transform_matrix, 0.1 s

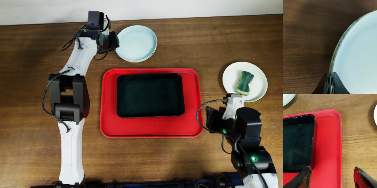R 251 -224 156, 76 13 -63, -2 -98 -22, 47. L 593 126 57, 44 -32 -84, 5 -93 38, 6. Camera 21 21 916, 37 0 -93, -4 -100 -2
right matrix: 0.646 -0.019 0.763 0.251 -0.180 -0.975 0.127 -0.224 0.742 -0.219 -0.634 0.156; gripper: 0.047
left matrix: 0.899 0.047 0.436 0.593 0.203 -0.926 -0.319 0.126 0.389 0.375 -0.842 0.057; gripper: 0.006

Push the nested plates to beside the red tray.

right matrix: 0.646 -0.019 0.763 0.251 -0.180 -0.975 0.127 -0.224 0.742 -0.219 -0.633 0.156; gripper: 0.048
left matrix: 0.874 0.024 0.485 0.599 0.208 -0.921 -0.329 0.124 0.439 0.388 -0.810 0.095; gripper: 0.000
